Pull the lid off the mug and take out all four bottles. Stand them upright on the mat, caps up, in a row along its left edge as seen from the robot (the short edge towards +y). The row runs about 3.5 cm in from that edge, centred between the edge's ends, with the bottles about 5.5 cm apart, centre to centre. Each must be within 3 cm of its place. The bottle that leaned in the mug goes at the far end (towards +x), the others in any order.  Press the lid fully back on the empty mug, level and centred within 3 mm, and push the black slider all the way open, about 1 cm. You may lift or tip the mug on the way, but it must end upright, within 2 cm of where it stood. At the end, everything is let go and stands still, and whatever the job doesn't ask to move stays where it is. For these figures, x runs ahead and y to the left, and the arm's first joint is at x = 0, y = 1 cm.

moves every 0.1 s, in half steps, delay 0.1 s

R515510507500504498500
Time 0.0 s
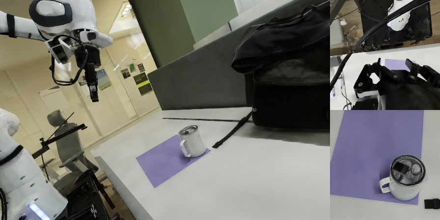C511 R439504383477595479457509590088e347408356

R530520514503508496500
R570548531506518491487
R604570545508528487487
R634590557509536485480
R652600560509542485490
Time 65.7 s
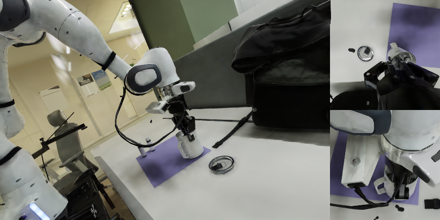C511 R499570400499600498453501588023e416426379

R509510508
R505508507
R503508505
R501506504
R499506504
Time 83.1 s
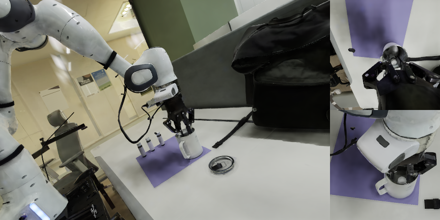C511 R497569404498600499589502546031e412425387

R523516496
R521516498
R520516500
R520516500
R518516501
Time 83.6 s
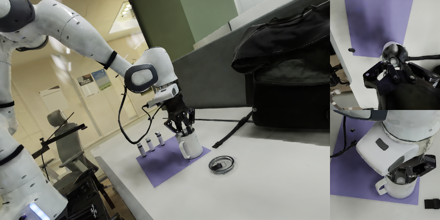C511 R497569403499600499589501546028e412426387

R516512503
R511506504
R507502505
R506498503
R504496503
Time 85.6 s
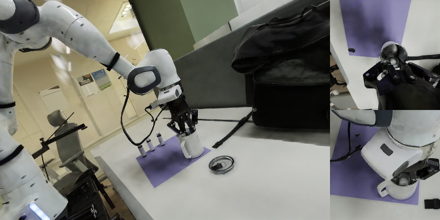C511 R500571404500600500589500546028e414427387

R496498499500500500472
R496498499500500500475
R496498499500500500479
R496498499500500500479
R496498499500500500479
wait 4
R495484503
R495468505
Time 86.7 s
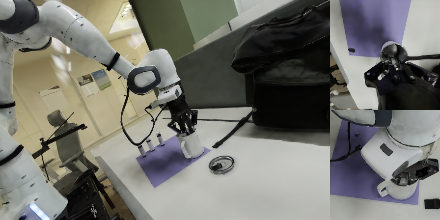C511 R500571404500600500589500546021e414427387

R495434507
R490406508
R488362508
R485330505
R473342528
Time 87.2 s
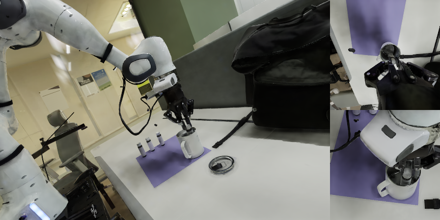C511 R500557406500600502589499546021e408422385

R462366552
R444430597
R431484632493502503490
R421522654493502503490
R422538663493502503490
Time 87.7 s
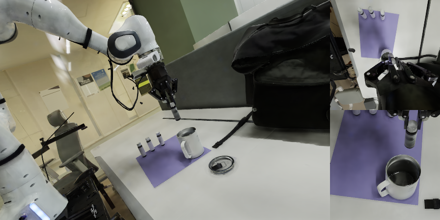C511 R492537422500600503588498547021e394414382

R428540662492502501490
R438540662492504499490
R452550652494504497490
R465560646495504495490
R486588609495504495490
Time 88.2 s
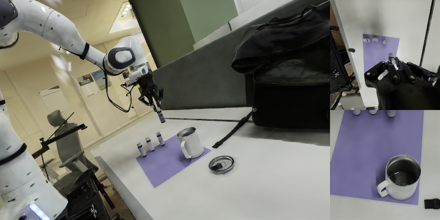C511 R474542452498600502588501547021e393416391

R502614580495504495490
R518638544494504497490
R526650523496504497490
R527628517
R525600517
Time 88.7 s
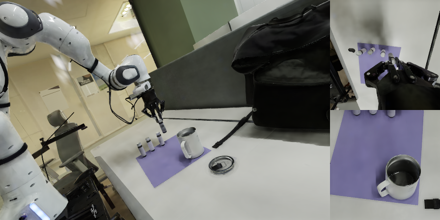C511 R470561462499600500588501547021e399423401

R523570520
R520550522
R518532524
R516522521
R517518519
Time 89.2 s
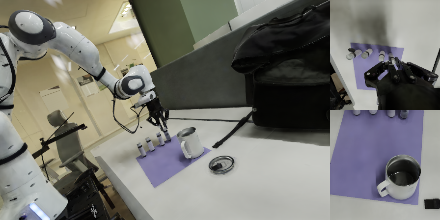C511 R471572462499600499588501547021e403429406

R515516519
R515516517
R512516514
R508514510
R505508507
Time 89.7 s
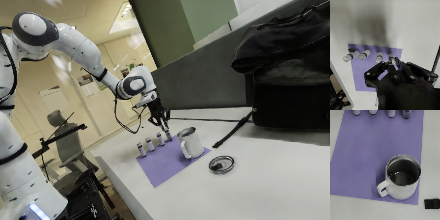C511 R472573464500600500589500546021e404431407

R502504502
R498504498
R496504497
R496504497
R496504497
R496504497
R496504497
R498504498500500500514
R498504500500500500514
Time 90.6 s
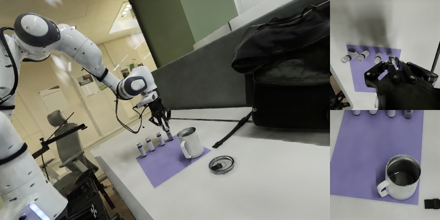C511 R473573465500600500589500546021e405431407

R498482500500500500514
R500458500500500500507
R508408491500498498500
R512366480500494500500
R530372424500476500500
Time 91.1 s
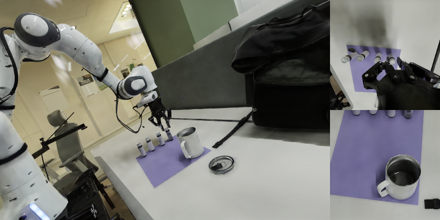C511 R473571465500600501589500545035e405431406

R550394371498458500500
R563434322498444500500
R564464294496438499500
R560478291496436499500
R559478301496434499500
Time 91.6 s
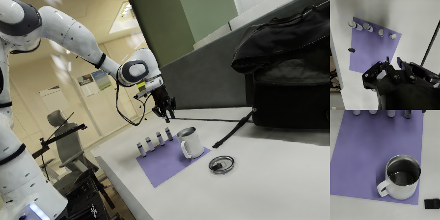C511 R486559443499600501575500566035e405423394

R559476311496432497500
R560474316499432496500
R560474318499432496500
R562474316499432496500
R565480323498430498500
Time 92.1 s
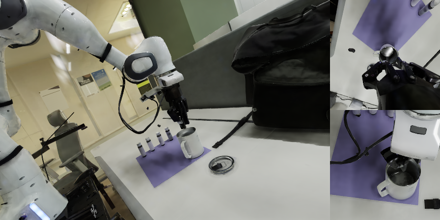C511 R500559406498600501544500590035e410423382

R570486330498430498500
R562510361498438498500
R553534388496446499500
R540560428496462499500
R535576455498474500500
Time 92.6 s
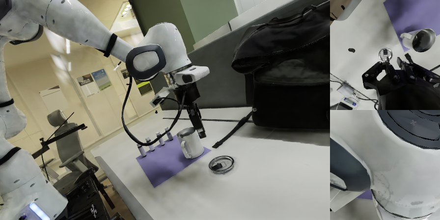C511 R510562376499600501511499599035e417426372

R529594477498484498500
R525604488498488498500
R520592493498492498500
R519576497498492498500
R521540498499494496500
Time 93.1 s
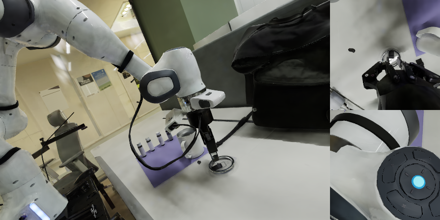C511 R512582372498600500505500600035e427436371

R521510498499494496500
R521488498499494496500
R519478497501494496500
R515476497501494496500
R511480496500494498500
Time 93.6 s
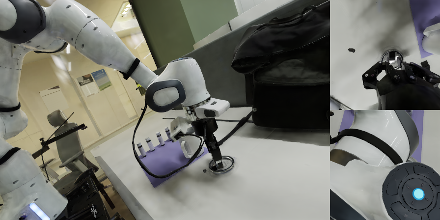C511 R513587372498600500504500600035e430441371

R507482497
R502484498
R496488499
R494490499
R492494499
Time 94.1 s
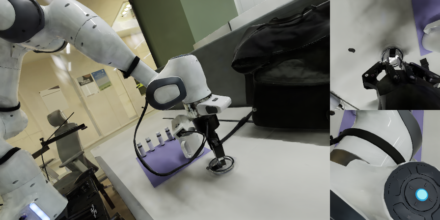C511 R516585372500600500502500600035e430440371

R490498498
R490500498
R492500499
R494500499
R494500499
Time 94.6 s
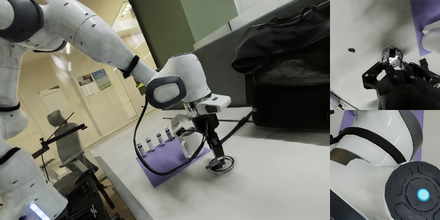C511 R515585372499600500502500600035e430440371

R496500499
hold
hold
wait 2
R498506500498494498500
R494510499498490498500
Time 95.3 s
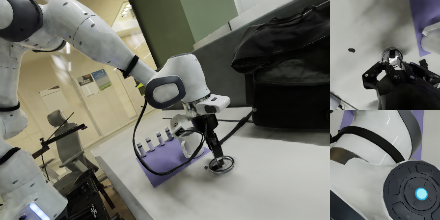C511 R514585372499600500502500600035e430439371

R494514499498486498500
R498516500498488498500
R502520500499492496500
R506518501
R508518501
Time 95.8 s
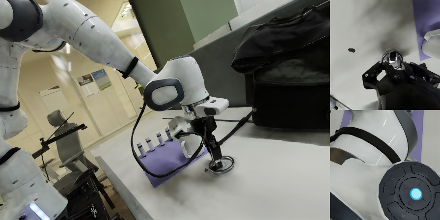C511 R512586372498600500497500600035e430439371

R510516502
R512514502
R512514502
R512514502
R510514502
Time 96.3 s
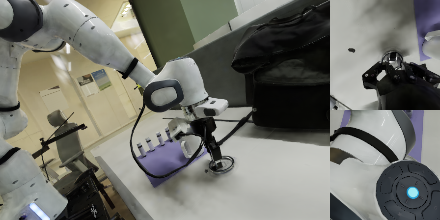C511 R512587372499600500496500600035e430440371

R508512499
R506508499
R506502499
R506498499
R506496501
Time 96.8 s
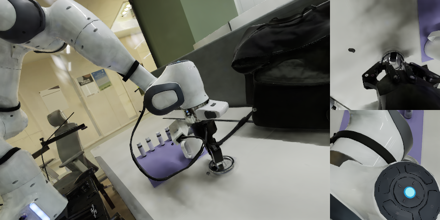C511 R512589372500600500495500600035e430441371

R506498501
R504498501
hold
hold
hold
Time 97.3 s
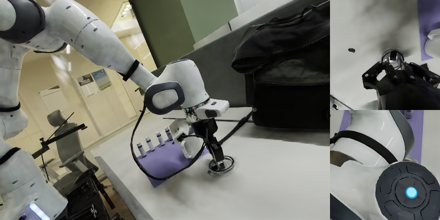C511 R513588372501600500495500600035e430441371

hold
R498502500500502502465
R498500500500500502465
R498500500500500502469
R498500500500500502477
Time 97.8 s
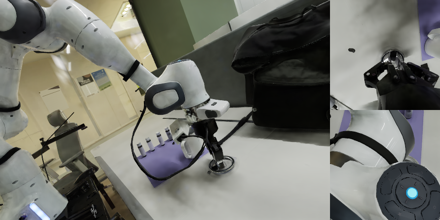C511 R513588372500600500495500600023e431441371

R498500500500500502477
R498500500500500502477
hold
hold
hold
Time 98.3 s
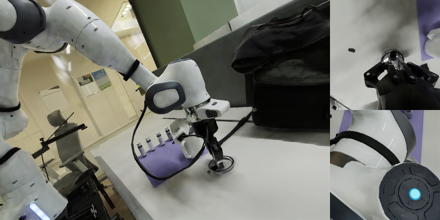C511 R513588372499600500495500600023e431441371

hold
R500480500
R500460500
R500408500
R498356500
R490320508
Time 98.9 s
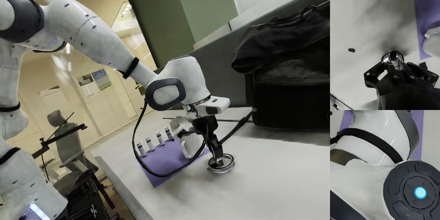C511 R514584372499600500495500600023e429439371

R480302519
R451336554495500505490
R427376586492500511490
R403430631487500518490
R392470657484500521490
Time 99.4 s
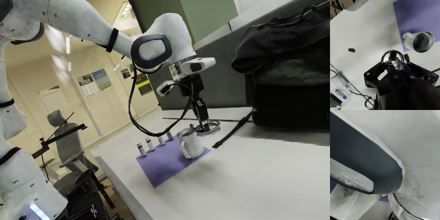C511 R512555380495600497496502600023e416425373

R397500654484500519490
R409516640487500518490
R439526587492500513490
R468534543495500507490
R490528508
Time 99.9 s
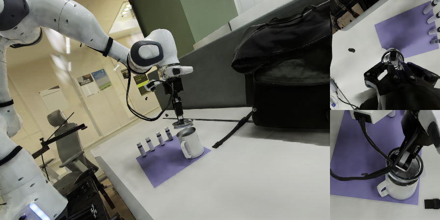C511 R496555407483598489494511599023e412424383

R500518498
R506506499
R508500503
R508498503
R506498503
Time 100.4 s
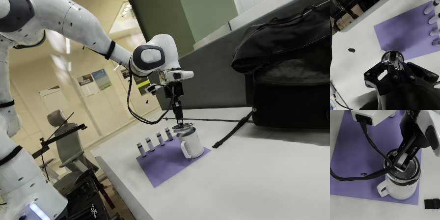C511 R495558407482597487495512599023e413425384

R504500503
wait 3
R500508502
R500514502
R500522502
R500526502
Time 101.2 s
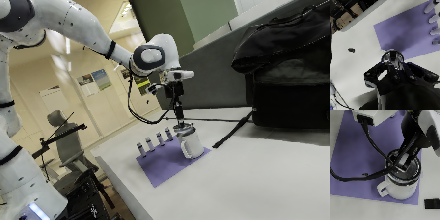C511 R495559407482598488495512599023e414426384

R500528502
R501526504
R505520507
R510512510503500496490
R508508510508500491490
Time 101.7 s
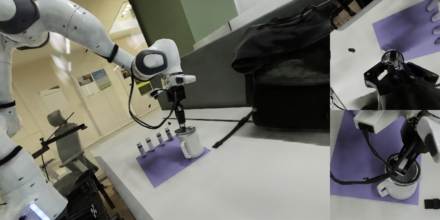C511 R496563407482598488495512599023e416427384

R505510507511500486490
R495510503513500482490
R484510497516500481490
R474510495518500481490
R468510496520500479490
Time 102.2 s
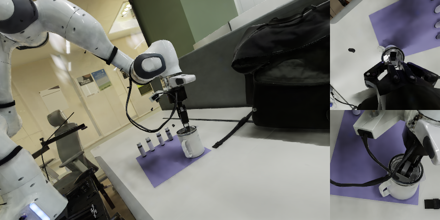C511 R500564408492599492496507600023e415427384

R465514494515498486490
R463518491511498494490
R461524493506498499490
R461530491
R461536489
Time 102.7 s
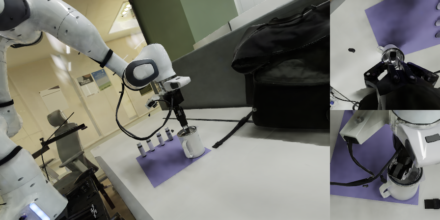C511 R499565408501600498496502600023e412424382

R460542487
R460540487
R460540487
R460540487
R462540487
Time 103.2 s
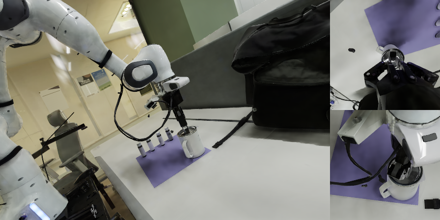C511 R498565408502600499496501600023e412424382

R462540487
R462540487
R462540487
R462540487
R481540491
R501540494
R509540496
R517540497503498505490
R509540496503498507490
R503542496503498507490
R499542496503498507490
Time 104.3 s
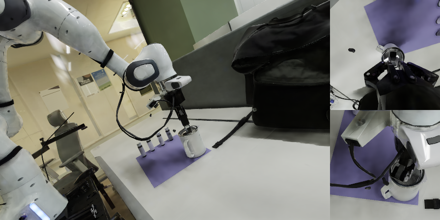C511 R501565408502600499496501600023e413425382

R496542497501498506490
R496540497501498506490
R494540497501498506490
R494540497
R494540497
R496522497502500502514
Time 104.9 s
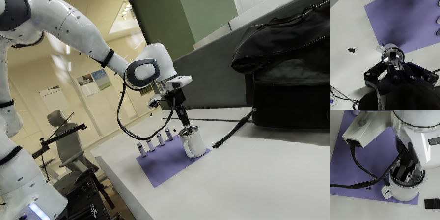C511 R501565408502600499496501600023e413425382

R498504498500500500509
R498488498502500502509
R498470500501500504500
R498438500
R494412499
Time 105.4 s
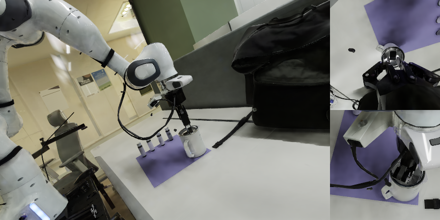C511 R502564408502600499496501600031e413424382

R491400496
R485400495
R483430495
R481460494
R481484494
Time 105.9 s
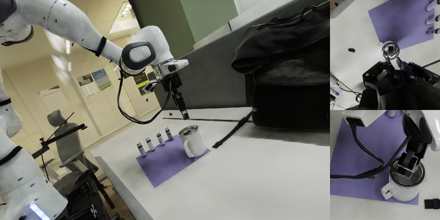C511 R503550408502600499496501600031e407420380

R481496494501498506500
R481498494501498506500
R485496495
R488494498
R492494501
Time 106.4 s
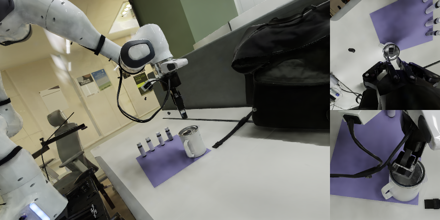C511 R502550407500600499496501600031e406419379

R492494501
R494496501
R494498501
hold
hold
